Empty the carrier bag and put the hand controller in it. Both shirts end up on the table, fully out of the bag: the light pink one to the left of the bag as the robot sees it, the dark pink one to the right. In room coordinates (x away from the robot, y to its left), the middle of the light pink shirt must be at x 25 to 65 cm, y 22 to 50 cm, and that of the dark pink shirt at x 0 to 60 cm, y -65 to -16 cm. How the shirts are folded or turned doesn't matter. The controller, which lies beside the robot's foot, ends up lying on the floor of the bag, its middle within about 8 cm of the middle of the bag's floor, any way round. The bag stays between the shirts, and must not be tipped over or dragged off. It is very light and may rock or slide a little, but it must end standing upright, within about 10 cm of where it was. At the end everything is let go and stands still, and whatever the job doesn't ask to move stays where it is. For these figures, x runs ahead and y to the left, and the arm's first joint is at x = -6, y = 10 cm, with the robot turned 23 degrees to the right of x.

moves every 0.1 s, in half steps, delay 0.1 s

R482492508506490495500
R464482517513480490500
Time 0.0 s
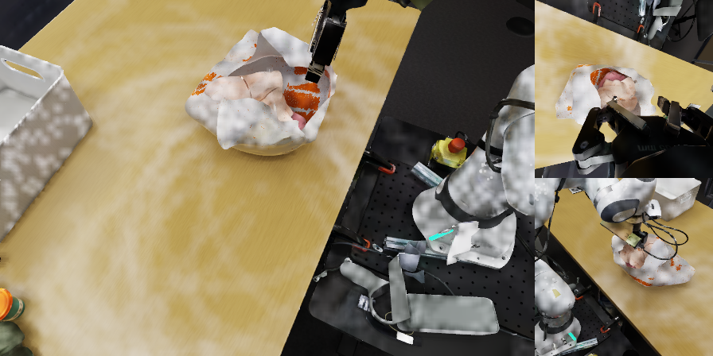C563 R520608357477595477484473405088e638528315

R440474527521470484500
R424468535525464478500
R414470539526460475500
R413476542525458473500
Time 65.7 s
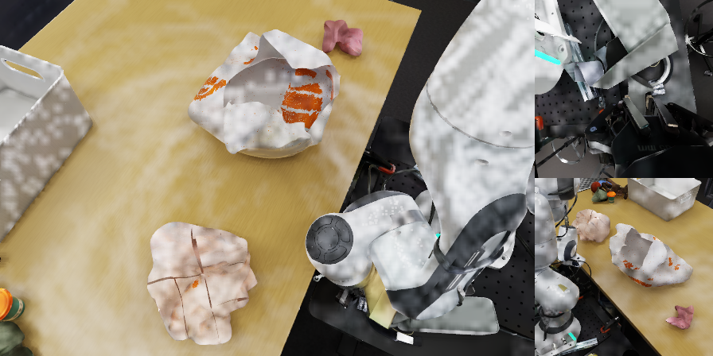C563 R557695286539592500446523419041e570528314

R438446469507498515490
R434444466508498514490
R439436468508498514490
R442430474508496514490
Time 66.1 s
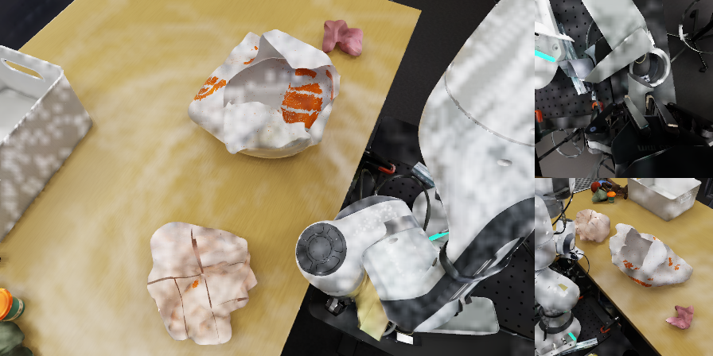C563 R549690281534594501445522420041e575526313

R458408486507496510490
R472388497506496508490
R484372503505498506490
R490362502503496507490
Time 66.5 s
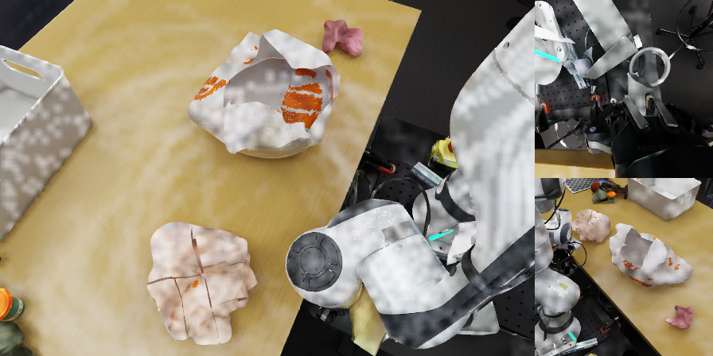C563 R544679279533594504444523420041e586524312

R495358502501496508490
R496358502499496507490
R498370501496496506490
R496380502496496506490
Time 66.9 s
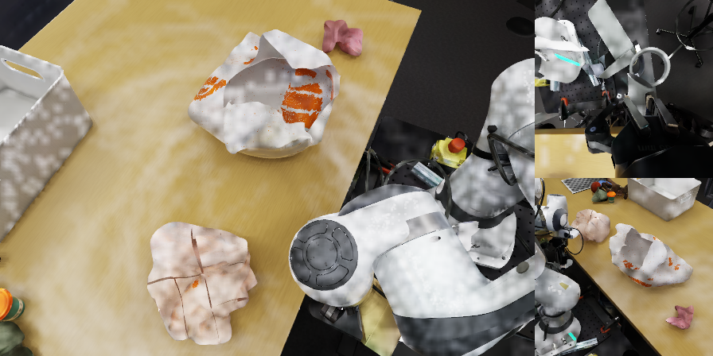C563 R544660279532595507444524421041e607521312

R497414499495498504490
R498444496495498502490
R499468494494498501490
R499480494493496499490
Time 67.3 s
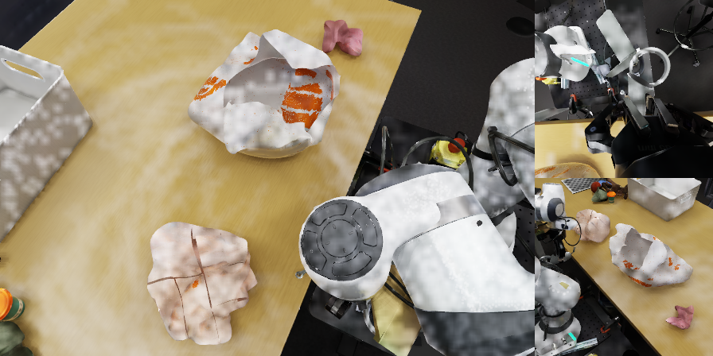C563 R543653280530595507444524421041e615522312

R499482494493496499490
R499482494493498499490
R499484494
R498486496
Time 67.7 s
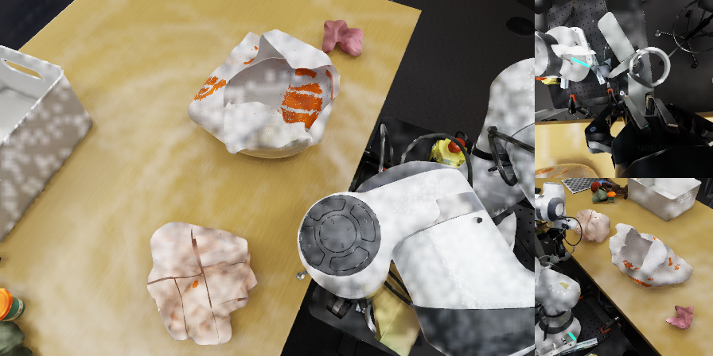C563 R544652279531595505445522420041e616522312

R499488498
R500494500
hold
hold
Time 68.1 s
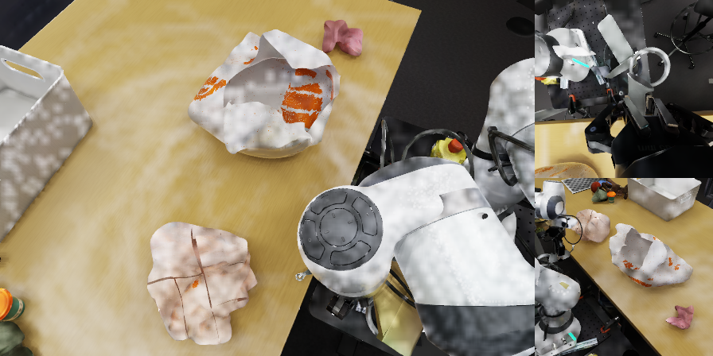C563 R543650279530595504445521419041e617522312

R501504502
R503504501
R503504501
R503504501
R503504501
R501504502
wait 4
R495476504500496500490
R493452510500494500490
R489408520500490500490
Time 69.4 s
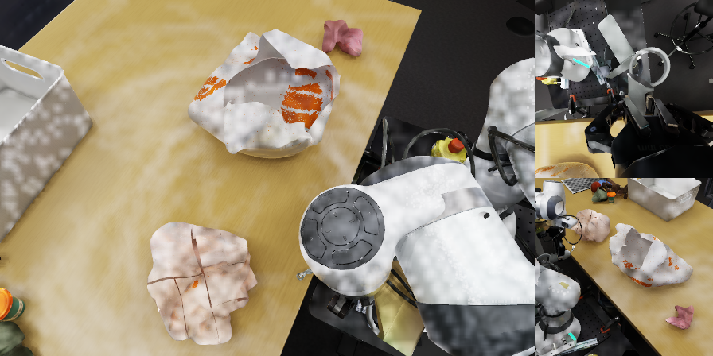C563 R544650279531595505446522419041e619523313

R482370528500486500490
R476344539501484502490
R473334547503482501490
R466340561503482501490
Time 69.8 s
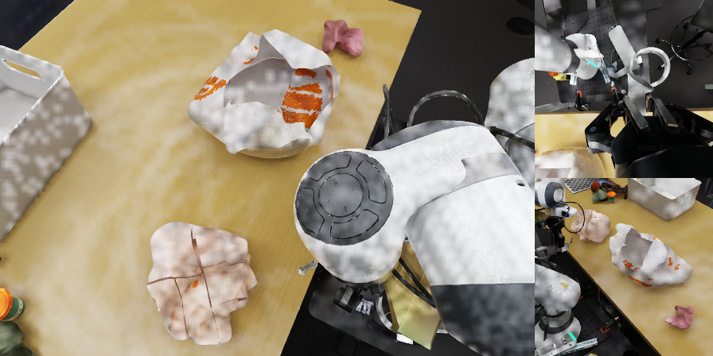C563 R543631281532594505452521415041e626524314

R461348575504480500490
R449368596504482498490
R439384613505482498490
R437414617505484496490
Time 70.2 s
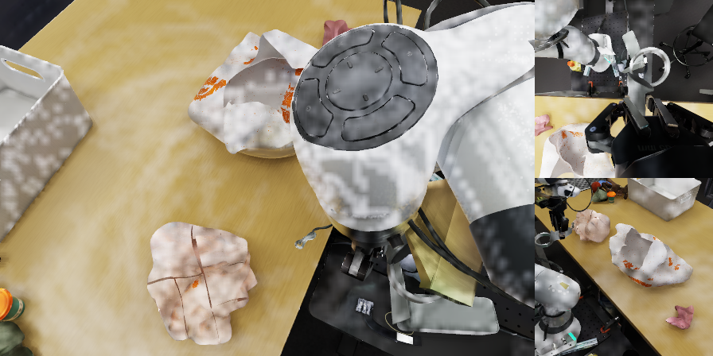C563 R537609293531595508462520410041e631525315

R439436611505486496490
R441454606505488496490
R452472577506492493490
R448480579506492493490
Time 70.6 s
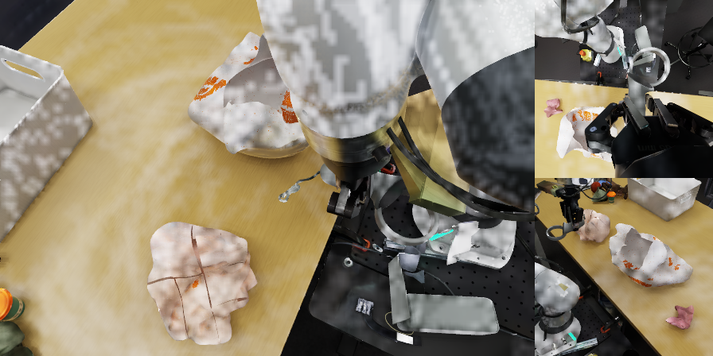C563 R533602305530595509467519408041e629525316

R444486585506492493490
R437486599506492493490
R446488584506494493490
R443490587506494493490
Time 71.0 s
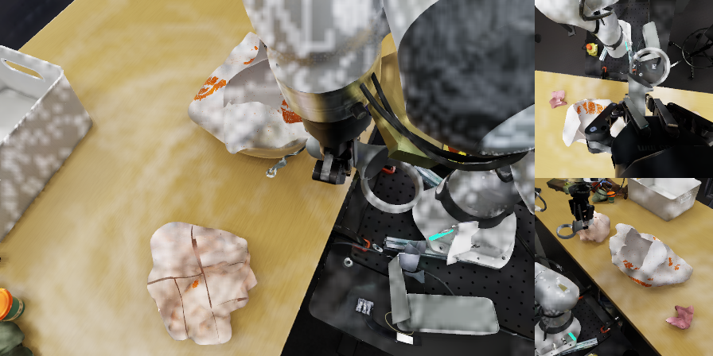C563 R528601314530595511471520406041e625524316

R443492592506494493490
R436492601506492493490
R445494587506494493490
R441496588506494493490
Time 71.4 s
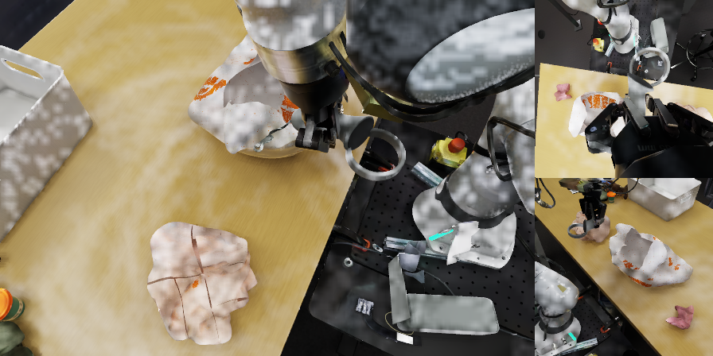C563 R523599325531594512474520405041e620522317

R439496594506494493490
R433494605506492495490
R441496588505494496490
R438498592505494496490
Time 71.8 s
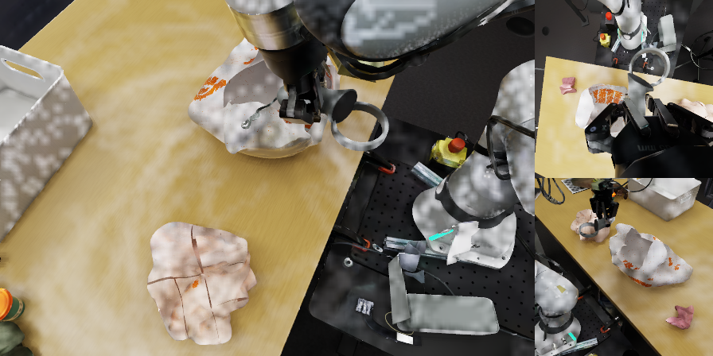C563 R518598335532594513478520405041e615521318

R436500597505492496490
R432498608507492497490
R440500591507494497490
R438502596507494497490
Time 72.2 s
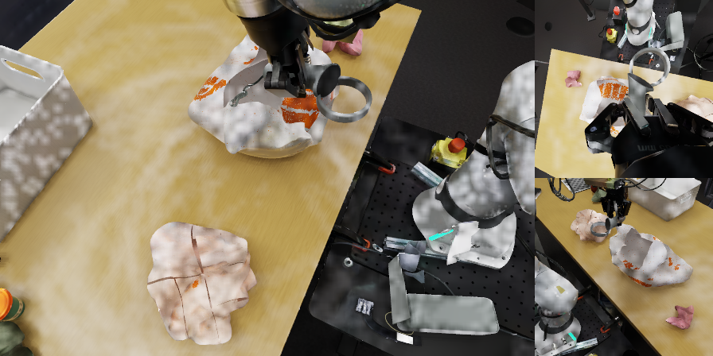C563 R513597345532594513482520404041e609521320

R435502600506492495490
R431500610506490495490
R442502595506494495490
R440518595506494495490
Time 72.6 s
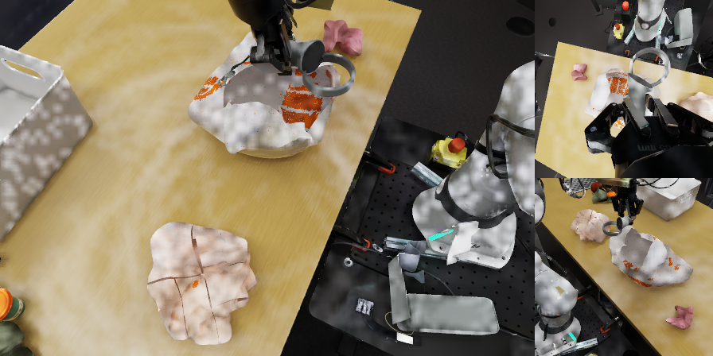C563 R508596355532594514486520403041e603521322

R439532598507494497490
R444534589507492497490
R452558579507496497490
R461576568507498497490
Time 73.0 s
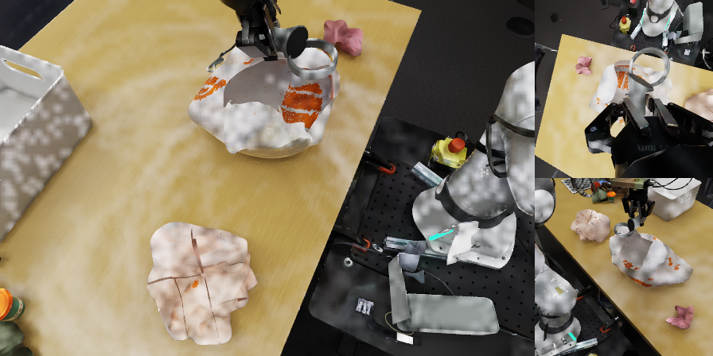C563 R503600363532594515488520403041e596521324

R469566553507498497490
R478578548507498497490
R482588543507498497490
R487574539507498497490
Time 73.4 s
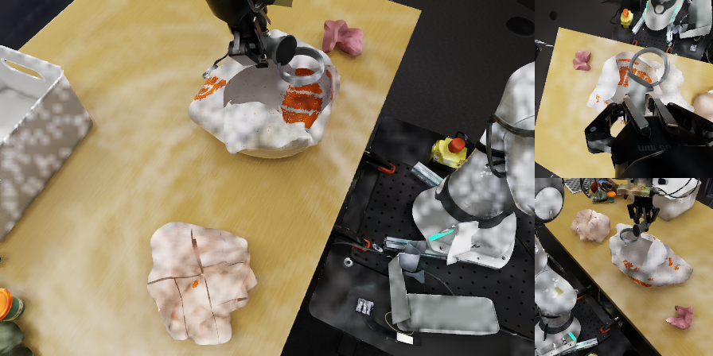C563 R500610366532594515488519403041e592522326

R490584540507498497490
R488590541509498496490
R488586541510500498490
R488596541510500498490
